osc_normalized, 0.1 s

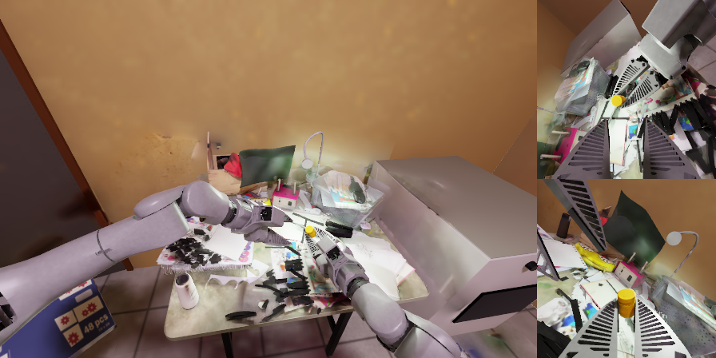R 555 -110 100, 92 27 -28, 38 -80 47, 26. L 514 -23 149, 40 -63 -67, -83 6 -55, 59. Base. Camera 49 31 648, 83 1 -55, 3 -100 2

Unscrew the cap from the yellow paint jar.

[0.000, 0.000, 0.000, 0.000, 0.000, 0.000, 1.00, 0.013, -0.025, -0.004, 0.075, -0.022, -0.089, 0.01, 0.000, 0.000, 0.000]
